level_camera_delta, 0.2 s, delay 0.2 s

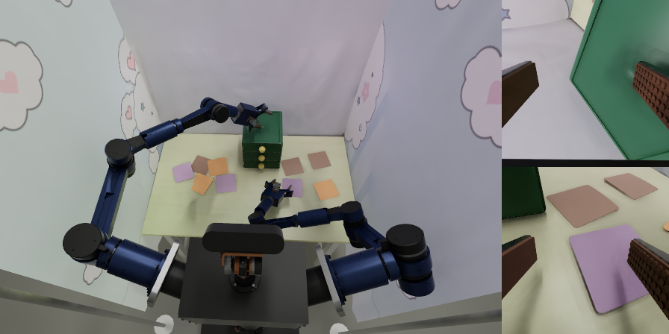R 139 1239 667, 41 53 74, 89 -8 -44, 75. L 55 999 867, 68 65 35, -58 76 -29, 75. Camera 1282, -1 85 52, 100 1 0

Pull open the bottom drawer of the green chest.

R443490547520473504500 L500500500
